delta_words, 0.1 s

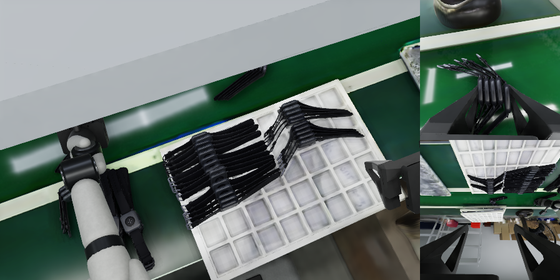R 277 533 158, -20 81 55, -94 1 -35, 89. L -301 870 348, -13 69 71, 99 1 17, 53. Camera 891, 0 94 33, 100 0 0

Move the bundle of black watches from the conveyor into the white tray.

L right 0 close 10
